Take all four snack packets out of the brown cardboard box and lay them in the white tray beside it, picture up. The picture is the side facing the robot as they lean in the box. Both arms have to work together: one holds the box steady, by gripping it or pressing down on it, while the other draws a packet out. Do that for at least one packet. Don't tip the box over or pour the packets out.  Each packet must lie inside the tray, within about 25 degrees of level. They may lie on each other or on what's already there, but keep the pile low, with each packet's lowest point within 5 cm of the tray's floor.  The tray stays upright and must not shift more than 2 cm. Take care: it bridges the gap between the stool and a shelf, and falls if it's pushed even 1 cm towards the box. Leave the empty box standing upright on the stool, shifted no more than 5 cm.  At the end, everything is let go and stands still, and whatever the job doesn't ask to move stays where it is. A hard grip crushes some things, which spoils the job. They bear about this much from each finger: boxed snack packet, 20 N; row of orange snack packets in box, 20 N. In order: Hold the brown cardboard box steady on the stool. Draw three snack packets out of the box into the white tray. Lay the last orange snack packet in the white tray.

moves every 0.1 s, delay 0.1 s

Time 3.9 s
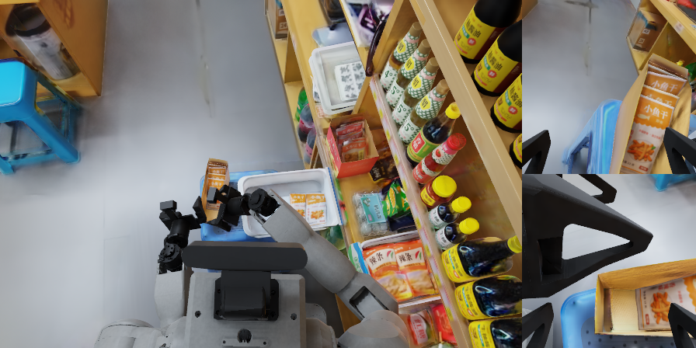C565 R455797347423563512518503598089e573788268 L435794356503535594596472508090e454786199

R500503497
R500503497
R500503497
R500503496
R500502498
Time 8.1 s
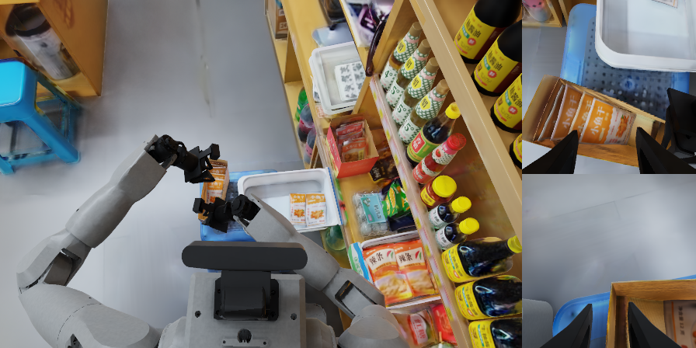C565 R446813345431572506512503599027e564789270 L456786376551586497514488402046e364747290

R500504501 L492490526489525516500e520456567
R501503500 L492490523491520513500e517460556
L492489521494515511500e513466544
L493489517496511508500e509474532
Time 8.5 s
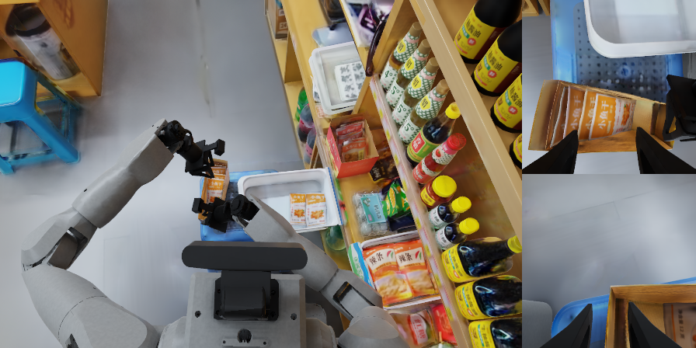C565 R446814345431572507513503599027e563790269 L456786379541589483500481402046e368741301

L495490514499506505500e506482521
L498491510501502502500
L500496503
hold
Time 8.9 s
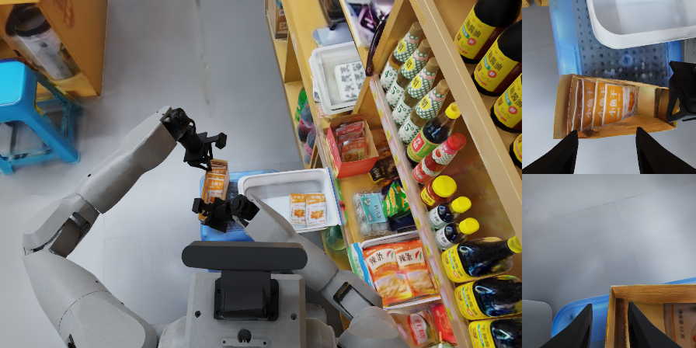C565 R446814345431572507513503599027e563790269 L455783383536591480495480402046e369735307

hold
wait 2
Le495487504
Le491474508
L499495503e490466510
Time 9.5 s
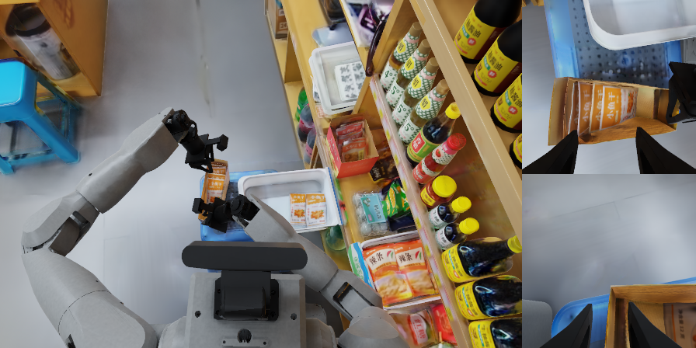C565 R446814345431572507513503599027e563790269 L457787379535590476493477403046e369732308

L495490509e490463510
L497493506e492470508
hold
L499505496
